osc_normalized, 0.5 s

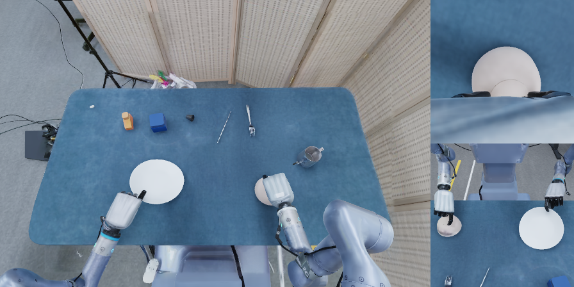R 362 -236 63, 2 0 -100, 93 38 2, 47, tips -14 99 108, -31 142 133, -29 79 78, -42 81 65, -57 77 56. L 321 252 80, 44 -29 -85, 72 -46 53, 4, tips 8 97 102, 29 108 139, 31 72 91, 42 74 73, 59 72 65. Camera 226 -25 849, 38 2 -93, 3 -100 -1

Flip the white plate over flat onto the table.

[-0.003, 0.000, 0.000, 0.000, 0.000, 0.000, 1.00, 0.000, 0.000, 0.000, 0.000, 0.000, 0.000, 0.000, 0.000, 0.000, 0.000, 0.000, 0.000, 0.000, 0.000, 0.000, -0.061, 0.037, -0.191, 0.013, 0.002, -0.008, 0.80, 0.003, -0.003, 0.009, 0.000, 0.000, 0.000, 0.000, 0.000, 0.000, 0.000, 0.000, 0.000, 0.000, 0.000, 0.000]
